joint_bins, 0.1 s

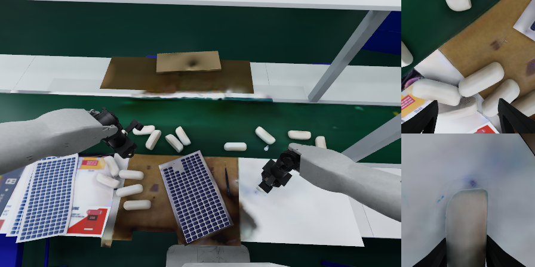R joints -34 -53 75 92 27 6 61, 410 -238 43, -14 14 -98, 71 71 0, 37. L joints 73 62 -111 -94 74 54 2, 503 350 149, 1 -1 -100, -64 -77 0, 60. Torso joints -127. Base. Head 0 60. Camera 163 60 874, 50 -1 -86, 0 -100 1

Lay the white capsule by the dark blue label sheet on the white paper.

128 129 128 126 128 129 127 74 128 128 128 128 128 128 128 175 128 128 128 128 128 128
